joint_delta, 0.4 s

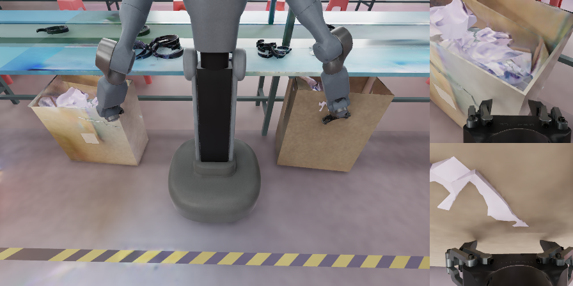R joints -87 52 29 36 23 14 -3, 79 -729 -307, 45 -43 -79, -7 -89 44, 103. L joints 102 -71 -53 -59 -44 -15 20, 82 592 -266, 68 32 -66, 50 -86 8, 62. Camera -964 -7 554, 71 0 -71, 1 -100 0

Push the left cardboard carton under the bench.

R533498492481491503494500 L482502495493498498490498
